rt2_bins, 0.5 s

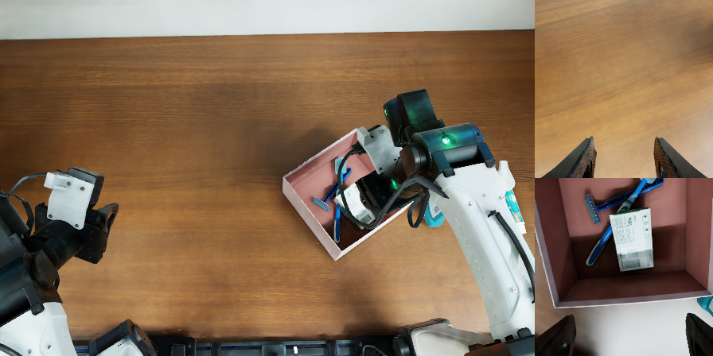R 260 -187 195, 14 9 -99, 49 -87 -1, 65. L 224 272 250, 70 -24 -68, -32 -95 0, 35. Camera -1 7 920, 37 0 -93, -1 -100 -1

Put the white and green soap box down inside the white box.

1 128 128 128 128 128 128 87 128 128 128 128 128 128 163
